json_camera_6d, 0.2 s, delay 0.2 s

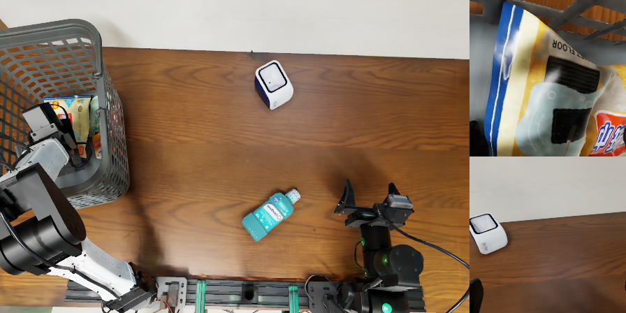R 304 68 652, 8 -90 44, 100 10 1, 97. L -480 -25 809, -48 -1 88, -20 -97 -12, 96. Camera 819, 1 -35 -94
{"right": {"position": [0.304, 0.068, 0.652], "rotation": [0.048, -0.433, -0.900, 0.995, 0.097, 0.007], "gripper": 0.097}, "left": {"position": [-0.480, -0.025, 0.809], "rotation": [-0.855, 0.235, -0.462, -0.201, -0.972, -0.122], "gripper": 0.096}}

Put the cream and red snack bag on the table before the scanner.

{"right": {"position": [0.304, 0.068, 0.652], "rotation": [0.048, -0.432, -0.901, 0.995, 0.097, 0.006], "gripper": 0.097}, "left": {"position": [-0.484, -0.038, 0.812], "rotation": [-0.857, 0.231, -0.461, -0.192, -0.973, -0.130], "gripper": 0.096}}
